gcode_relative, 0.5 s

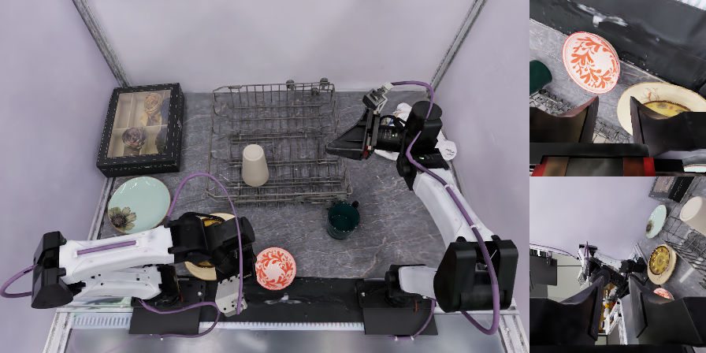R 268 -119 326, 22 98 -2, 33 -9 -94, 35. L 55 88 113, -17 -40 -90, -26 90 -35, 43. Camera -171 9 950, 50 4 -87, 1 -100 -4

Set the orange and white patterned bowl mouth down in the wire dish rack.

T1 G91 G1 X0.0 Y0.0 Z0.0 A0.0 B0.0 C0.0 S35.2
T2 G91 G1 X0.4 Y-1.3 Z2.1 A-0.2 B0.1 C0.1 S42.4
